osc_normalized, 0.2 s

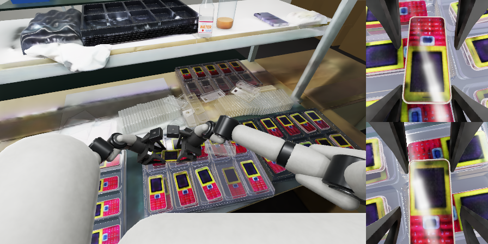R 467 73 68, -2 57 -82, 100 2 -2, 68. L 465 138 56, 4 -77 -64, -100 -4 -1, 54. Base. Camera 65 59 652, 70 0 -72, 0 -100 0

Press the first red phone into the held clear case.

[-0.002, 0.010, -0.022, 0.004, -0.001, 0.004, -0.56, 0.000, 0.000, 0.000, 0.000, 0.000, 0.000, -0.05, 0.000, 0.000, 0.000]
